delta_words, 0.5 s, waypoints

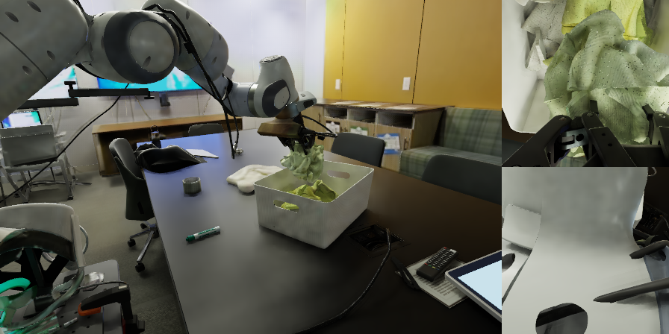R 163 247 949, 30 88 36, -80 2 61, 41. Camera 505, -1 29 96, 100 5 0

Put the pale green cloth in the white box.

R right 18 down 66 away 17 ccw 1 tipright 3 close 40
